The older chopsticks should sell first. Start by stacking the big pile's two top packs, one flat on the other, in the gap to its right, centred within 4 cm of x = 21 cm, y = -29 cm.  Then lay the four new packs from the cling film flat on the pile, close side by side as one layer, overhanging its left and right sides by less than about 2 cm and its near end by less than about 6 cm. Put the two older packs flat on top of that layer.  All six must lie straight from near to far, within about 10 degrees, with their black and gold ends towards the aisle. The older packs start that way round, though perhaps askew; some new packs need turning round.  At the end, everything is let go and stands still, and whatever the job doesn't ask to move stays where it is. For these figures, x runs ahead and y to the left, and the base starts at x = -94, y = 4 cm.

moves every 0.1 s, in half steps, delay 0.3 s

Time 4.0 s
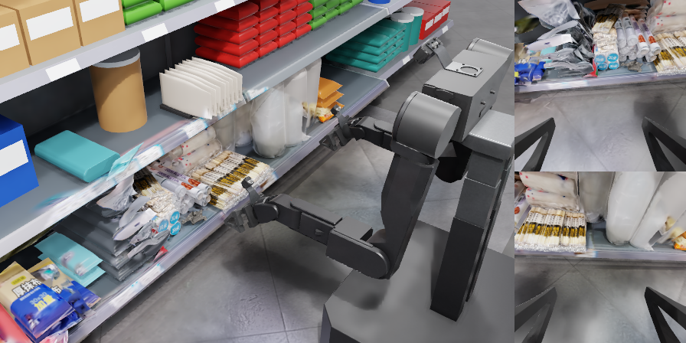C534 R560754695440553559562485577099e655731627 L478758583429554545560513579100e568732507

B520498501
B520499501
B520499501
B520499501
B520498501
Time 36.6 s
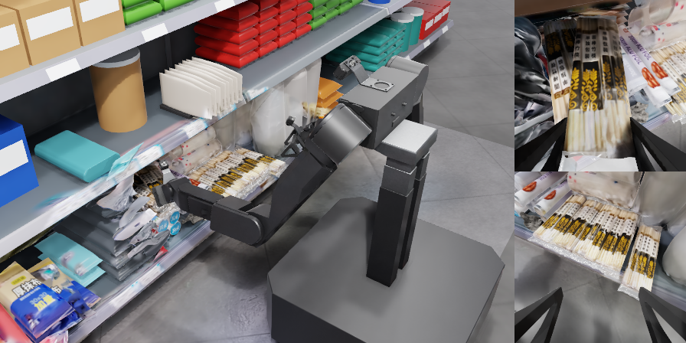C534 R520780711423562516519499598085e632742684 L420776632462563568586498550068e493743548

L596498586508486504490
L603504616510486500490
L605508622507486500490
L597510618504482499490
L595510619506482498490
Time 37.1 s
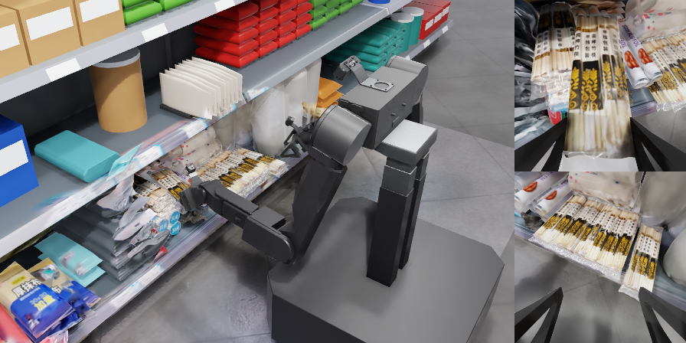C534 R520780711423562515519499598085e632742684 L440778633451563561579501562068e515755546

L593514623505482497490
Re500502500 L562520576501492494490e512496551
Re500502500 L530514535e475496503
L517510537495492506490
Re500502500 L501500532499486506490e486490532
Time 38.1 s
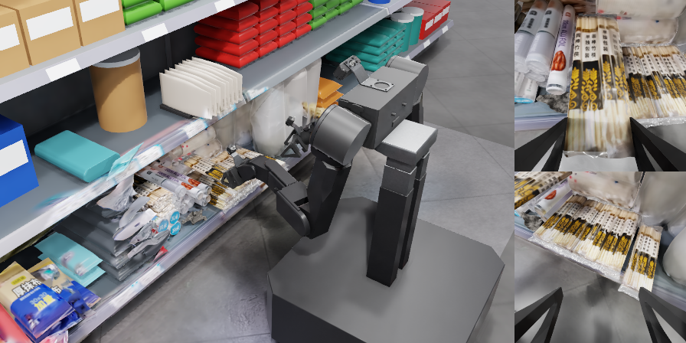C534 R520780711423562516519499598085e632742684 L468783668440562550563499578068e530757575

Re500502500 L514528544e480484537
L500544520498498497490e466486522
L483536510497500507490
L481540504
L490522500
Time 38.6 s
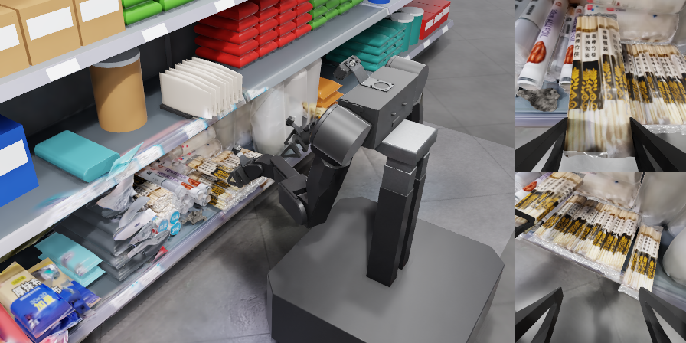C534 R520780711423562515519499598085e632742684 L473789677438562548559497581068e528754583

L491506501e482494503
L488492504e482496503
L486486505
L486490501
L486492501
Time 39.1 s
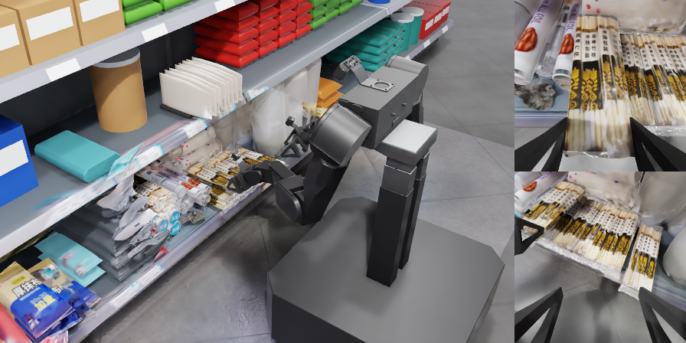C534 R520780711423562515519499598085e632742684 L472796678438563547559498581068e525753585

L488492501
L491494501
hold
hold
hold
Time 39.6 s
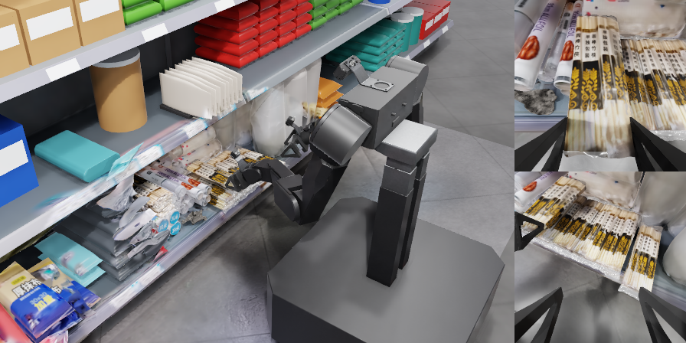C534 R520780711423562515519499598085e632742684 L471794678437562547559499581068e524752585

L498516501
Re500502500 L498516501e487496502
L499532498
L497538502
Re500500500 L499534498e481492508
L502538499498498497490
L498528504
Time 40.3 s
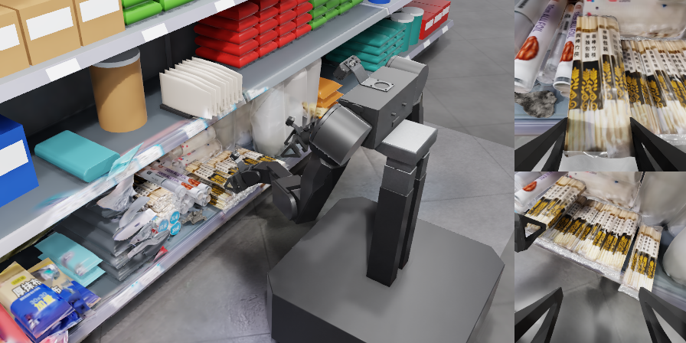C534 R520780711423562515519499598085e632742684 L469797679435560547559500581068e522752586

L501534502
L507526500
L511514502501498494490e496498505
L509504506503498493490e495498504
L505502504
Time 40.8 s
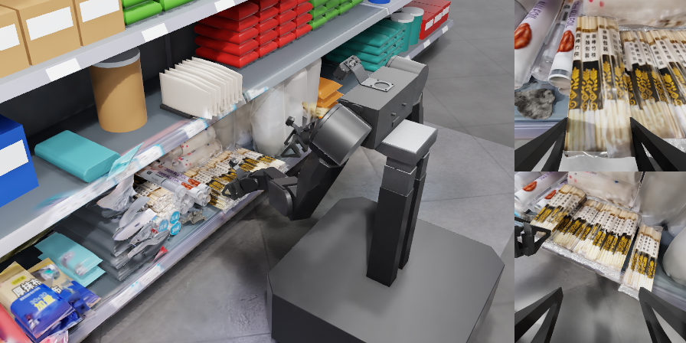C534 R520780711423562515519499598085e632742684 L467804678434559547559502581068e519750588

L506502505
L505502504
L504502502
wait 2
L501502502500500500529
L500502500500500500529
L502504499500500500527
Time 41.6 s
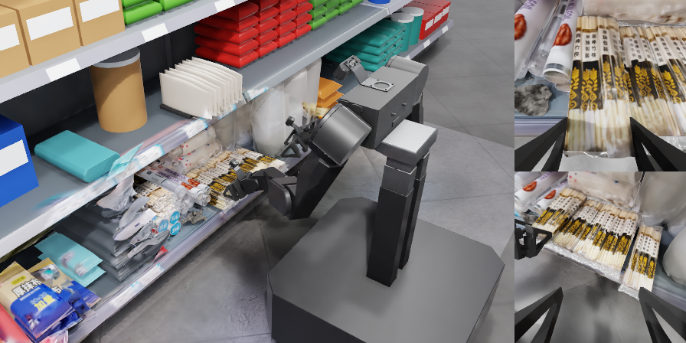C534 R520780711423562515519499598085e632742684 L468805678436561546559500581068e518749588

L503506498499500498507
L503506498
L503504498
L503504498
L503504500
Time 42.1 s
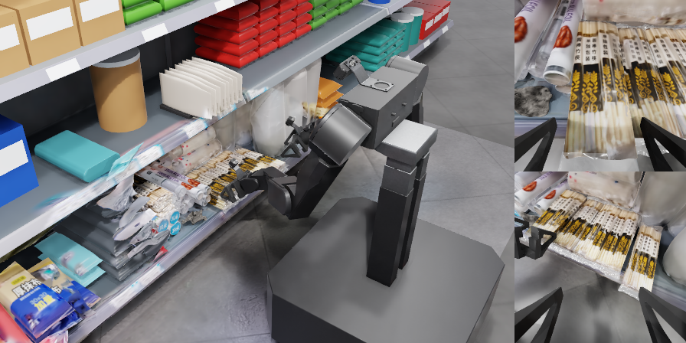C534 R520780711423562515519499598085e632742684 L468805678436561546558500581096e518750587

L504504499
L510490490
L517476483
L529442472505504504500
L534430448
L519414434505512504500e476522394
L503400436507522503500e448508387
L461404419506518505500
L442418409506512505500
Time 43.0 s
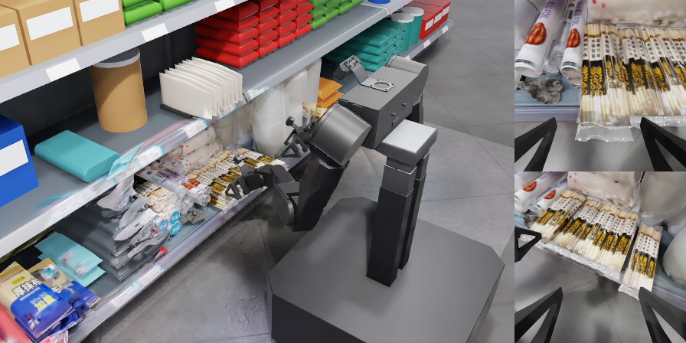C534 R520780711423562516519499598085e632742684 L476794670440564547561500579096e517753574

L427452402504504502500
L401468394
L388476393501494502500
L388478393501492502500
L386476397501492504500e474472423
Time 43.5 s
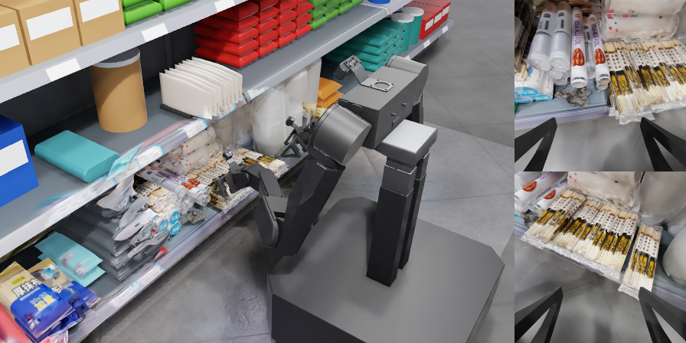C534 R520780711423562516519499598085e632742684 L463780652444562555570499572096e506751552

L386476400501494504500e475470432
L383488427501492502500
L377500449497492502500
L386502496498494501500
L394498520500494503500
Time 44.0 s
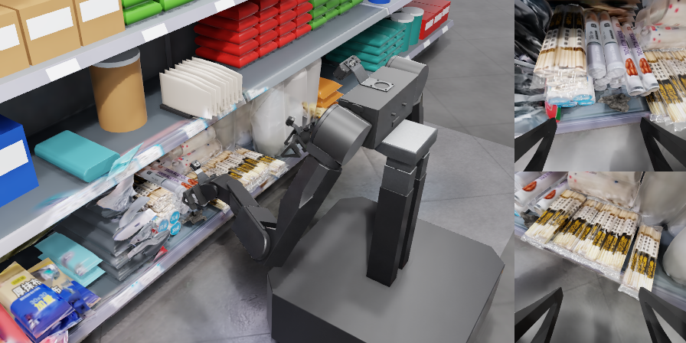C534 R520780711423562516519499598085e632742684 L439776630443562555568498573096e497744535

L425506519
L458514518
L487512512
L495504506
L499496508
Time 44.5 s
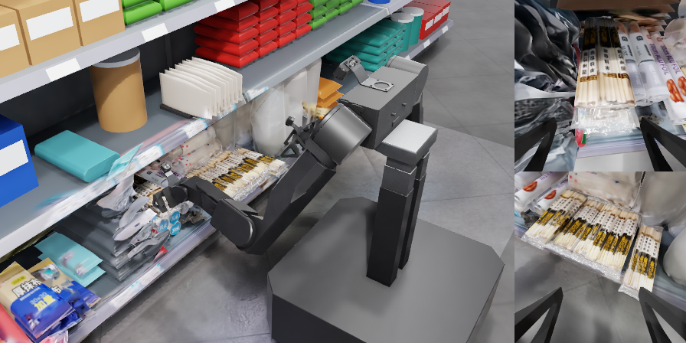C534 R520780711423562515519499598086e632742684 L416776629441561552566500575096e487738540

L500496510
L499496508
L500496510
L500496507
L501498504
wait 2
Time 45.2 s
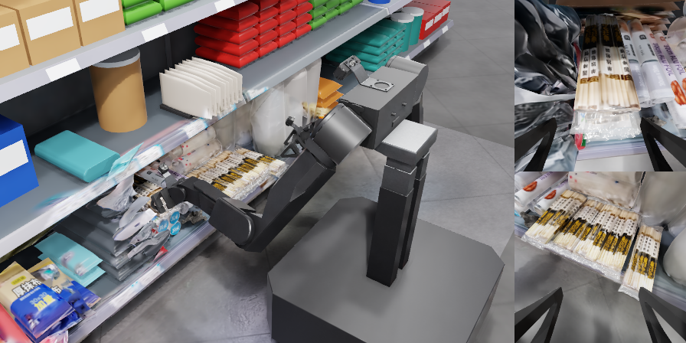C534 R520780711423562515519499598086e632742684 L415777630441562552565499576096e486737542

L498500511500498500500
L495500521498494501500
L486508532
L480518534500498503500
L469528522
L467536516
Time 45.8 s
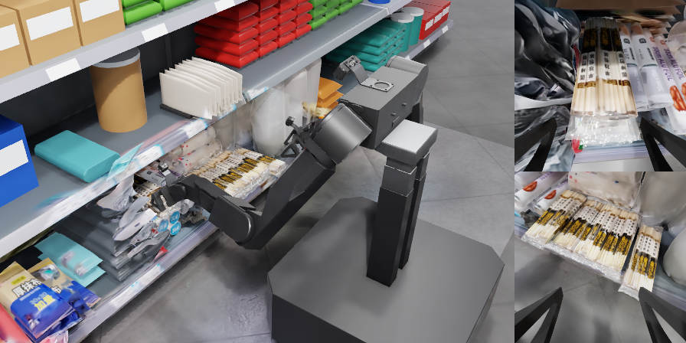C534 R520780711423562515519499598086e632742684 L414777633440561551564499577096e486737545

L473532510
L480524507
L490518500
L498512497
L500506497
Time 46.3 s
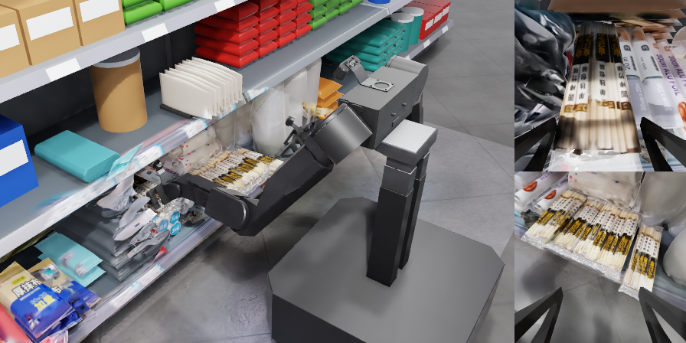C534 R520780711423562515519499598086e632742684 L408781640439560551563499578096e483735555

L500504497
hold
L500504497
L500504497
hold
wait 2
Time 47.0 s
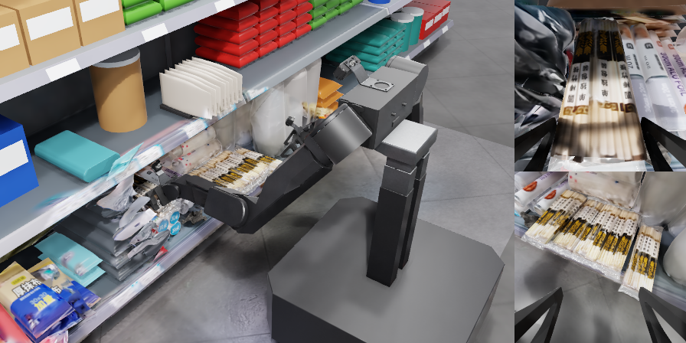C534 R520780711423562515519499598086e632742684 L407782640439561550563500578096e482734556

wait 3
R498500494503492500507 L499502498499500498460
R495496486504486502507 L499502498499500498460
R490492473510468503500 L499502498500498500460
R486486461515454504500 L500500500500498500460
R479482461522446504500 L501490492500500500460
R475478459522442506500 L501476484500500500460
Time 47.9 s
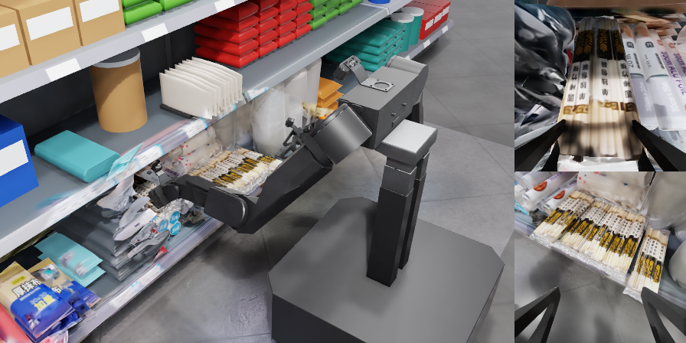C534 R519779705420559506506499600091e631740686 L407783640439561550563500578068e482734556

R476480456521440505500 L523472474
R477482458522442504500 L540480456
R476482460522444506500 L580492440
R474482457520442508500 L603488431
R478486466518452504500 L607478447507516507490
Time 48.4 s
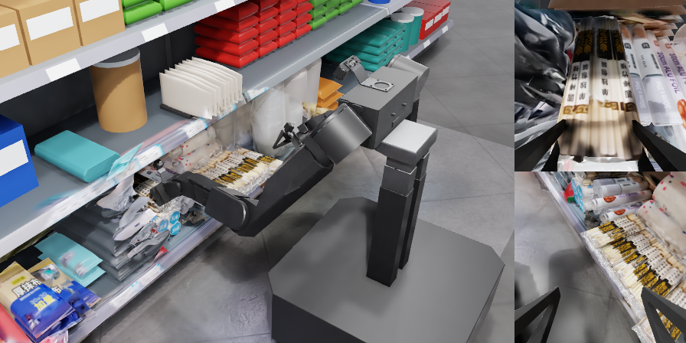C534 R514775691421556475459482589091e626733696 L410780638439563549563500578068e484735552

R480486475515462504500 L600476467506528508490
R486490481510474503500 L580472492503544515490
R488494487506484501500 L574474513503558518490
R489498495503492500500 L570484519500562517490e483468456
R489500498 L568486520497562517490e475468469
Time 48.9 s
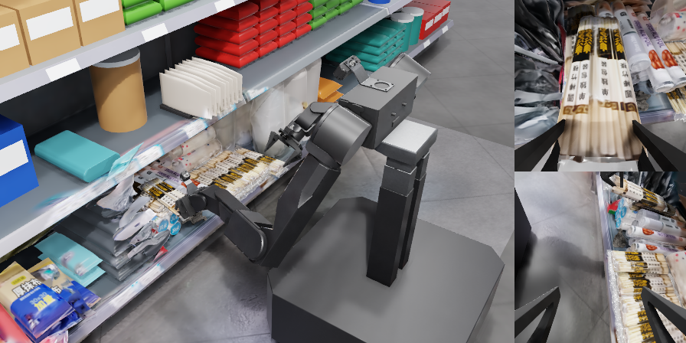C534 R510770680435558450426467558091e614727705 L436781626447560560576503565068e494741530

R491500501 L564488521498562518490
R494500502 L562486522500564520490
R493500500 L549478524500562520490
R493500500 L547484521497560520490
R493500500 L548490519497560520490
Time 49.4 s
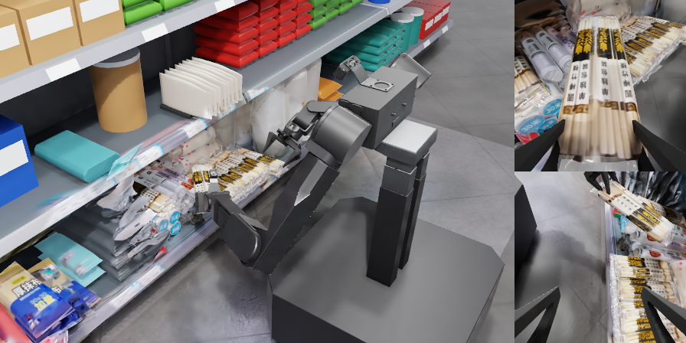C534 R509770679437558448424467556091e612726706 L456780632479555581598514517068e490734522

L551490523498560518490
L538488519499550516490
L530488521501540512490
L519490516501528509490
L514490517501518504490
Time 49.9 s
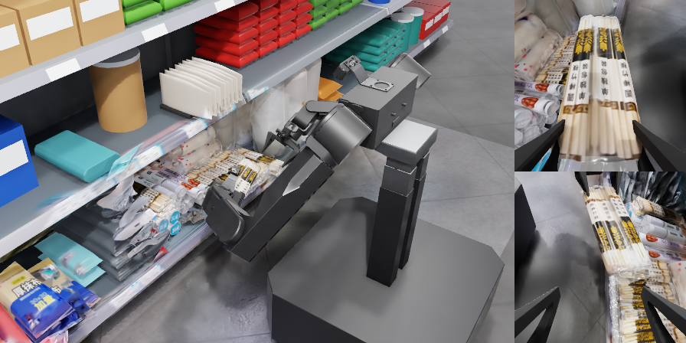C534 R508770679437558448424466555091e611726706 L473778637518556581587529461068e480726528

L508490514501508502490
L501490512
L497490510
L499490508
L497490510
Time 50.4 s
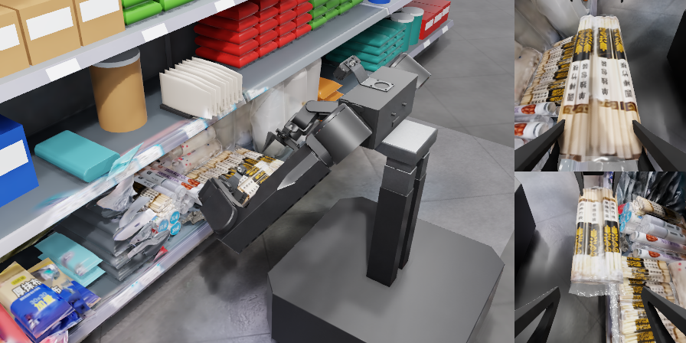C534 R508770679437558449424466555091e611726706 L477778638529559575577532445068e475722533

L497490510
L499490508
L500492507
L501494504
L500496503
hold
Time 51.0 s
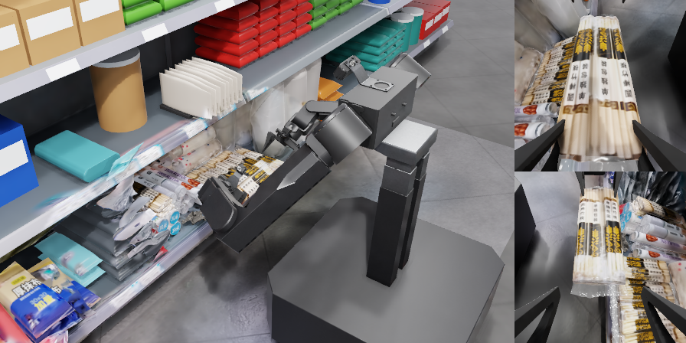C534 R508770679437558449424466555091e611726706 L477778639529558576577533445068e475722533

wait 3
R492506489
R481510477
R472518464
R467524465
R472526475
R478522484
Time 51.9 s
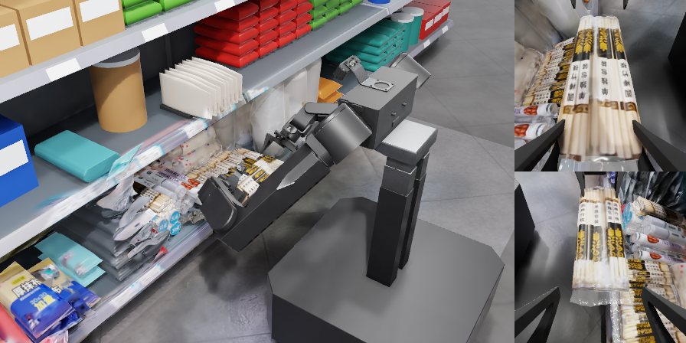C534 R506772676437558448424466555091e609728705 L477777639529558576577533445068e475722533

R491512494
R497504500
hold
hold
hold
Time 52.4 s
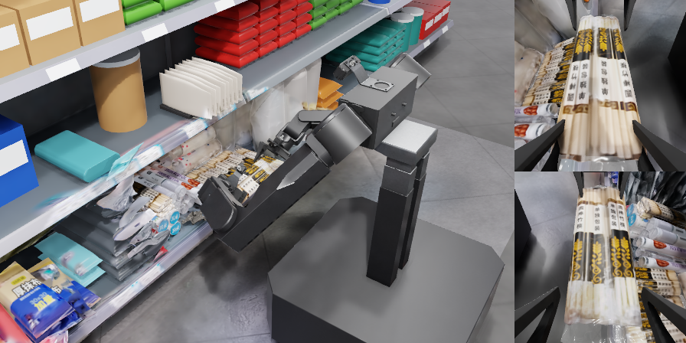C534 R501776671437558448423467555091e603731702 L477777639529558576577533445068e475722533

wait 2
R501502502500500500460
R501502502500500500460
R502502503500500500460
R501502502500500500460
R501502502500500500460
R501502502500500500460
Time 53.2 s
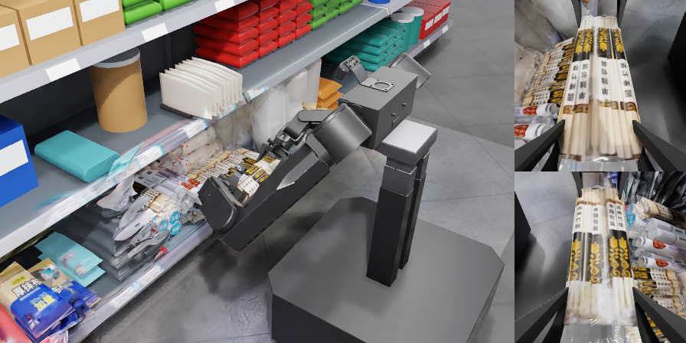C534 R501776671437558448424466555068e603731702 L477777639530558576577532445068e475722533

hold
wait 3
L500502500501500502530
L500502500501500502530
L502502499500500500527
L503504498497502500507
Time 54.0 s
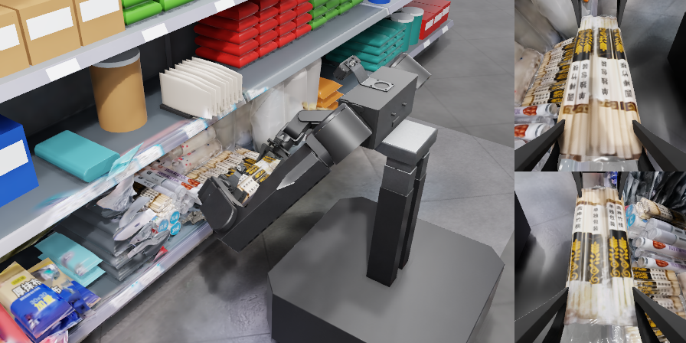C534 R501776671437558448424466555067e603731702 L477777639530558576577533445069e475722533

L503504498
hold
hold
hold
hold
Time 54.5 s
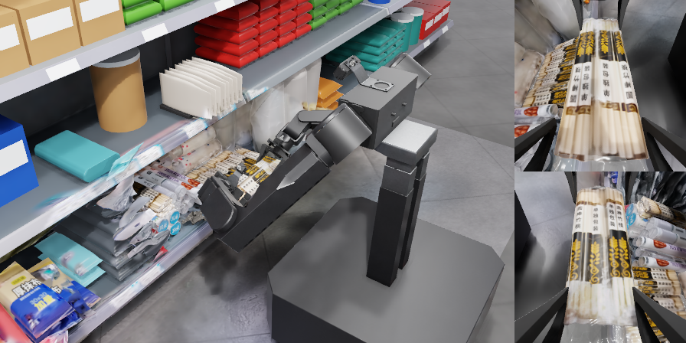C534 R501776671437558448424467555067e603731702 L477777639530558576577533445096e475722533

L496494488
L491484477
L480468458502496499500
L461460439500490500500
R497502502496510498490 L450476445500472497500
R494504505494518495490 L453494465501458492500
R486504508484538494490 L461518474500448483500
R485512506477554492490 L456524477500440480500
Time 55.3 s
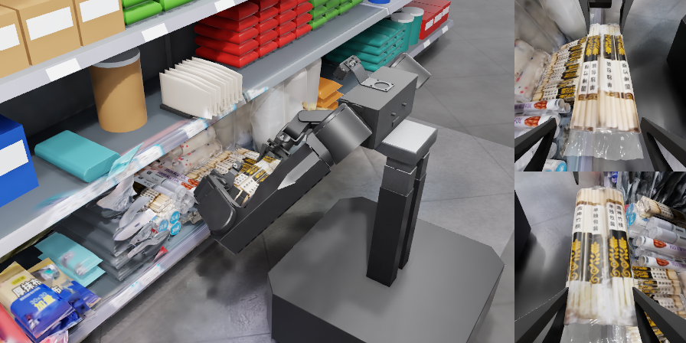C534 R501777672437559449424467556067e604732701 L472770634526556578580533450096e475719527

R482514496473562493490 L445520478502434482500
R477506492471566494490 L450518482504434482500
R472500495472566495490 L460516489506438481500
R469498498473566497490 L464516494505438479500
R465498503478568501490 L458516493506436481500e558568525
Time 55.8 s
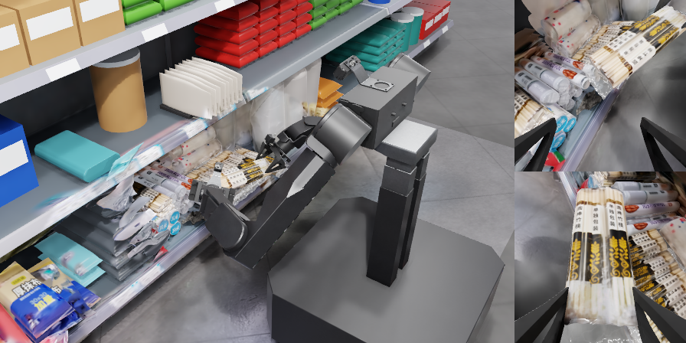C534 R498780681425561475456481588068e609740692 L455771628487555583597523500096e483725518

R462500505482568503490 L458514493506436481500e557568538
R460504509486568505490 L455520493506436481500
R454506516491566504490 L450520496506438484500
R459522515491558501490 L435528505502450486500
R463536514493550500490 L427538518501464487500
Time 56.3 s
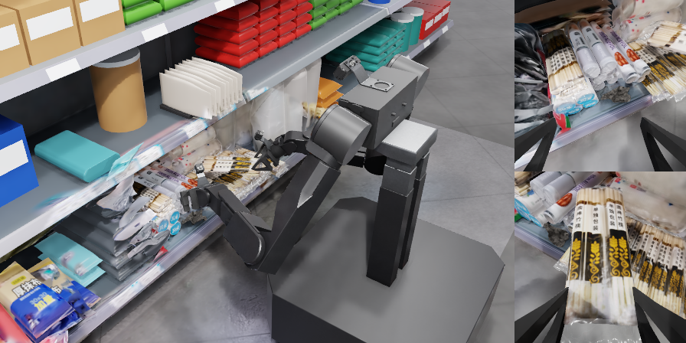C534 R490781688424562517519496598067e604754670 L441773626450557565582507556096e494738524

R464544516496530501490 L412530524501478494500
R467556509498512501490 L414532525499490498500
R484556504 L441538510495494496500
R493550497495502496490 L462534502496496495500
R489522491e489496508 L487526499
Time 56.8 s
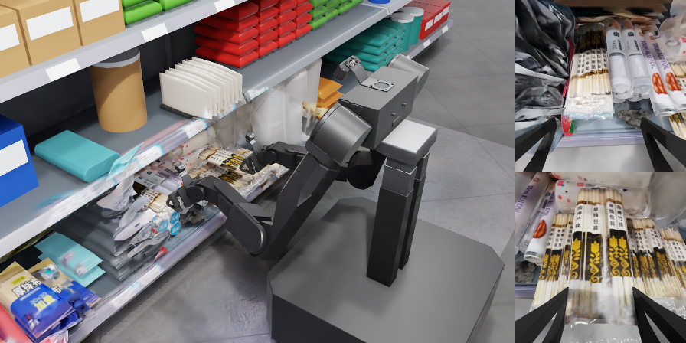C534 R483787694436561546557499582067e589758654 L425777632437559550561499579096e495744541

R484498492e489496508 L495520496
R483486493 L500510497
R491490501 L500508500
R493492500 L500506500
R493492500 L500508500
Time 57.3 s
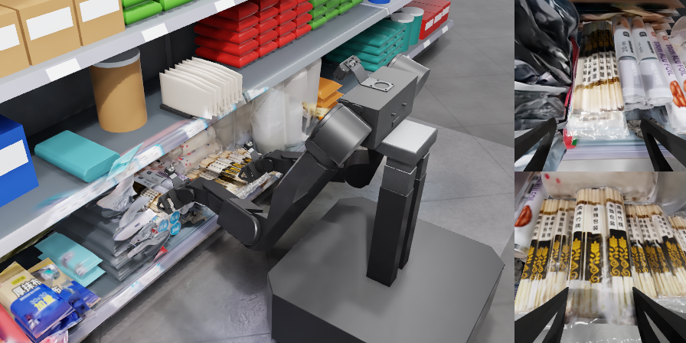C534 R482796694438564546559499581067e587757655 L418781633437561548560500580096e491742546

R493492500 L500506500
R494494499 L500504500
R497496500
hold
hold
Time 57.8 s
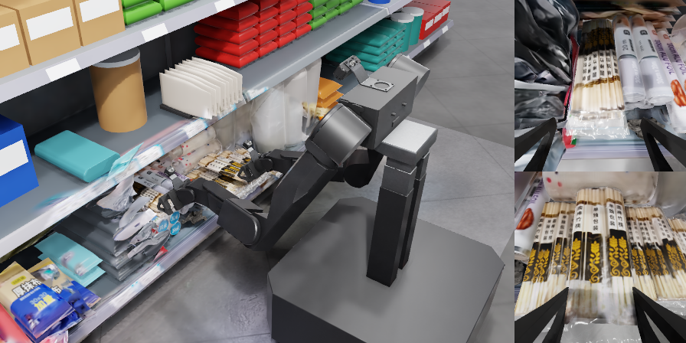C534 R482795695438563546559499581067e586757655 L418782633437561548560500580096e491742547

R492506499498498497490 L489508505499498498500
R485512496493498493490 L477516512
R483522497493498493490 L465524520
R488532497495500494490 L462534520
R493536490495500494490 L469538515496498498500
R492530486e487494509 L477536509495498496500
R491520484e490496510 L491526504
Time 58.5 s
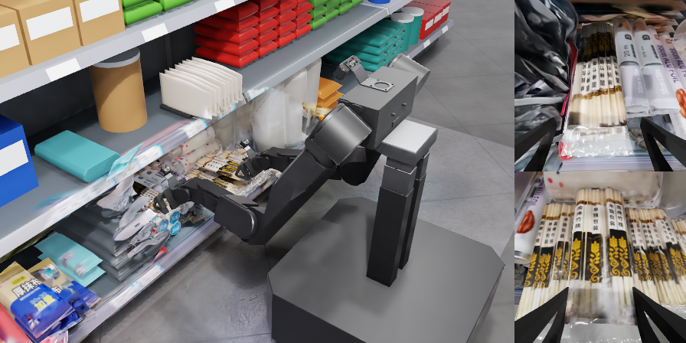C534 R479796696439565544558500581067e583756657 L413784637436560548560499580096e488740552

R489510485 L499514498
R499510498 L503508498
R502508499 L504506499
R502508499 L504506499
R500508497 L504506499
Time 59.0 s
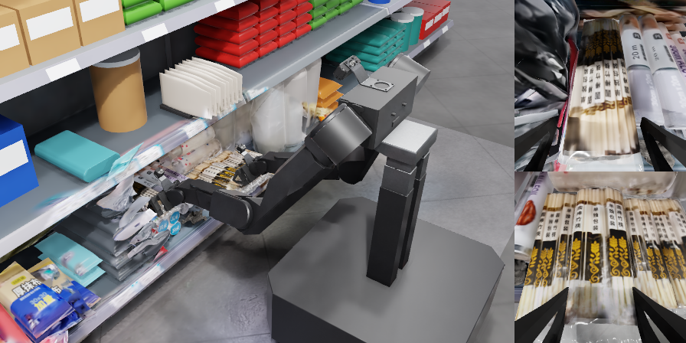C534 R477799693439567543558500582067e581755658 L408788639436562547558499581096e485737558

R500508497 L503506498
R500506497 L503504498
R502506499 L500504497
R502506499 L500504497
R502504499 L500504497
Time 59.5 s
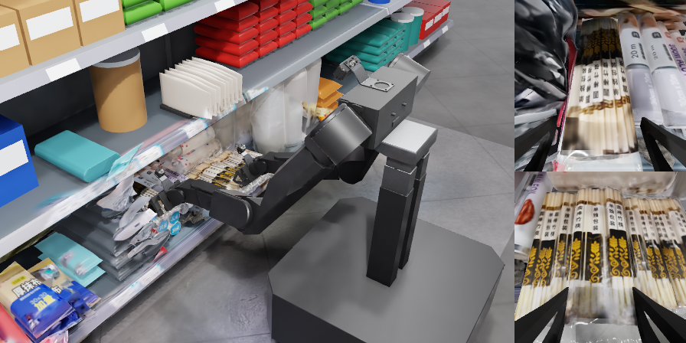C534 R477800693440567543558500581067e581755658 L409788639437562547559499581096e485737558

R502504499 L502504496
R502504499
R502504499
R502504499
R502504499
R502504499
R502504499
R502504499500500500514 L498500501500500500460
R500504497500500500514 L498500501498500501460
R500502497500500500513 L500502500498500501460
L502504499500500500460
L500502500500500500460
L499500498500500500460
hold
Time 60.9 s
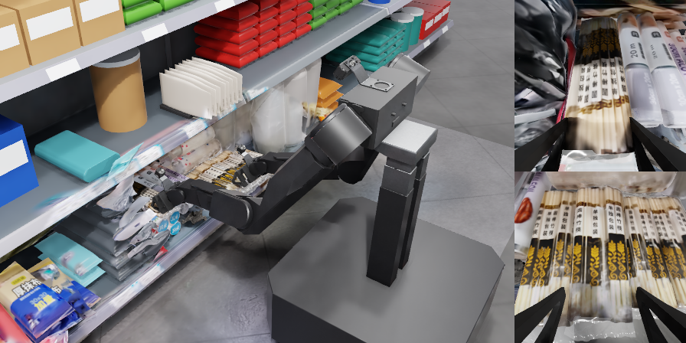C534 R477800693440567543558500581080e581755658 L409788639437562547559499581068e485737558

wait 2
R510488493 L500488493
R522474489 L501478484
R538446485502496503500 L525474470
R558440481 L544478451
R567444494506478505500 L581480442
R560452494507458510500e607496563 L599472439504504505490
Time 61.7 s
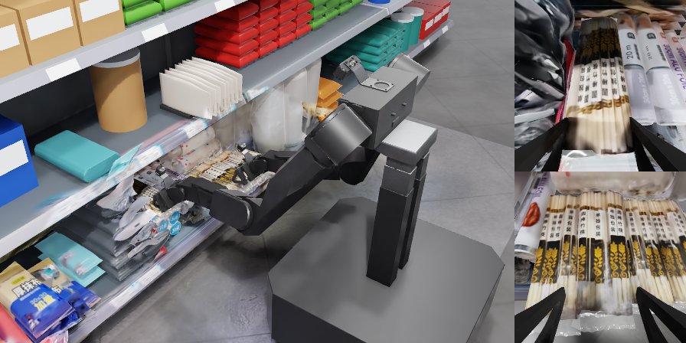C534 R478796690440568542558501582080e584755658 L411786639438563547559499580068e487738555

R574460503509444509500e621480593 L598462459504520509490
R580464502513434508500 L587462477504534512490
R572464497519430509500 L572468500503550518490
R561468496522428506500 L569476517501562519490
R548470498525428507500 L570492519497564517490
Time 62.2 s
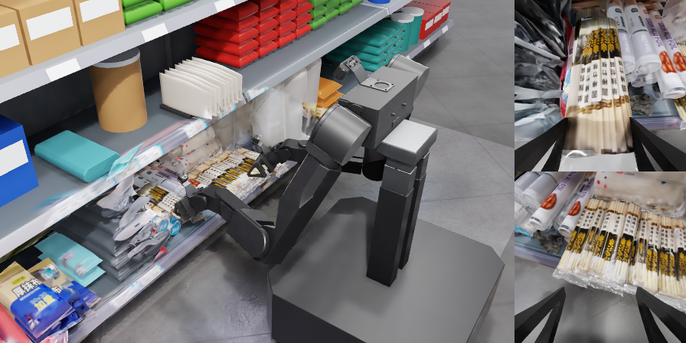C534 R491784684425563519526502597080e604754668 L432784626441563551566500575068e497744535

R533464508530428511500 L568496515494562516490e472466468
R523462515530430511500 L562492517496562518490e467466482
R528476519530430508500 L555482525498562518490
R527484520526440506500 L546482523498564521490
R522486524522452504500 L542486521498562521490
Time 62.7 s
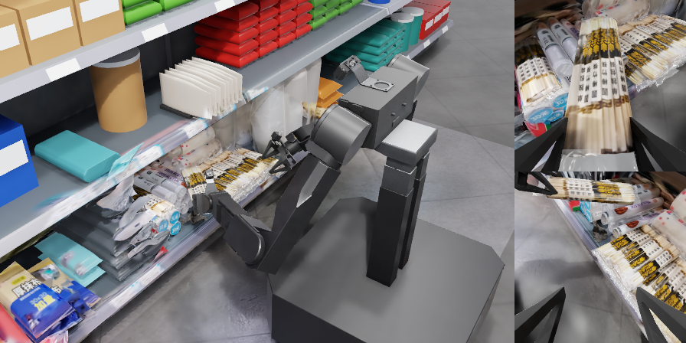C534 R503775677421555474459484590080e617739692 L452781631470556577595512529068e493737523

R514490517517468503500 L544494517496560518490
R510494517512480499500 L547494518496560518490
R509500516506492498500 L534492517497550517490
R505500521 L526492516498540511490
R507502520 L515494514499526508490
